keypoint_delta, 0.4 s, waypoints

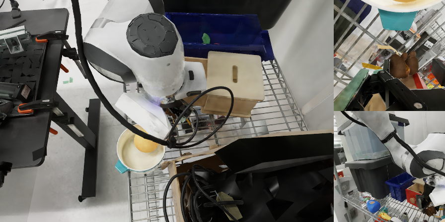R 11 551 289, 9 98 17, -77 -4 63, 65. Camera 584, 0 89 45, 100 0 0

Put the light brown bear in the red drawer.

R509515504499499497509502494
